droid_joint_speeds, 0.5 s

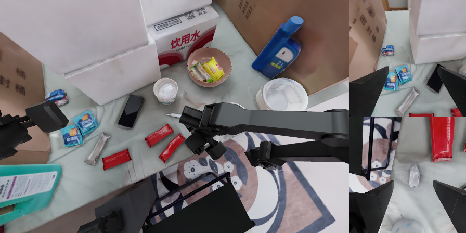R joints 47 89 51 -50 -7 -58, 157 -108 44, -6 12 -99, 96 27 -3, 71. L joints -1 70 73 -43 0 1, 354 305 288, 77 -2 -64, -2 -100 0, 86. Camera 117 20 594, 30 -12 -95, -37 -93 0

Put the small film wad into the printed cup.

[0.01, 0.09, -0.10, 0.19, 0.00, 0.01, 0.38, 0.00, 0.00, 0.00, 0.00, 0.00, 0.00, 0.00]
